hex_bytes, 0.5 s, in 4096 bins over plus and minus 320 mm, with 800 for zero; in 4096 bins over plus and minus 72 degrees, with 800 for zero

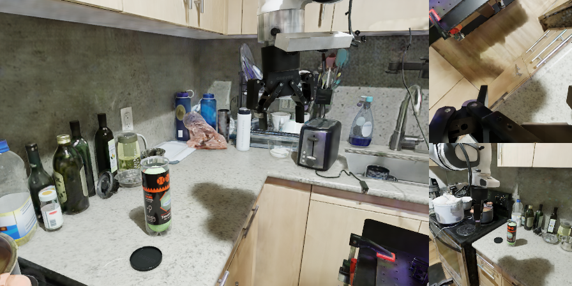R 145 142 536, 10 99 -5, -92 8 -39, 88. Camera 483, 0 32 95, 100 -1 0

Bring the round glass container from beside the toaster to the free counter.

4B76708D77957CFB542F1
